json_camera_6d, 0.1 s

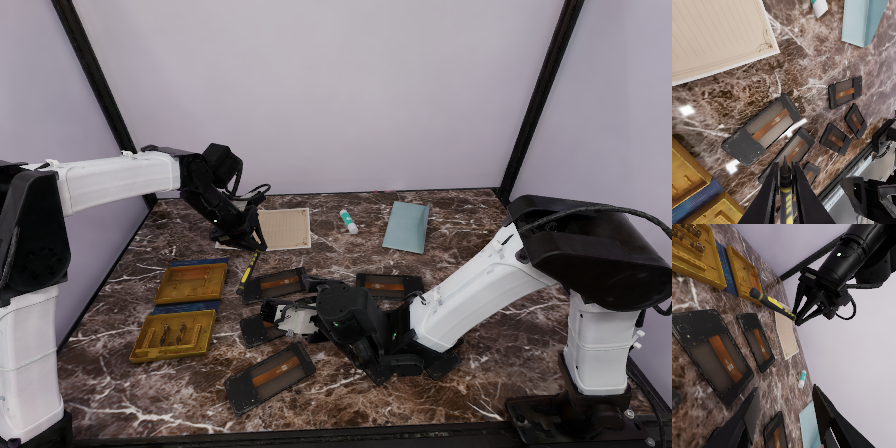R -58 127 627, -55 -29 78, 22 -96 -19, 52. L -168 50 730, 50 62 60, 84 -20 -50, 11. Camera 622, -1 -78 -63
{"right": {"position": [-0.058, 0.127, 0.627], "rotation": [-0.805, -0.067, -0.589, 0.222, -0.956, -0.194], "gripper": 0.052}, "left": {"position": [-0.168, 0.050, 0.730], "rotation": [0.192, -0.759, 0.622, 0.844, -0.195, -0.499], "gripper": 0.011}}

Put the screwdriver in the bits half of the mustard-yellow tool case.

{"right": {"position": [-0.060, 0.125, 0.600], "rotation": [-0.641, -0.277, -0.715, 0.363, -0.931, 0.035], "gripper": 0.052}, "left": {"position": [-0.198, 0.069, 0.720], "rotation": [0.415, -0.743, 0.525, 0.832, 0.077, -0.550], "gripper": 0.000}}
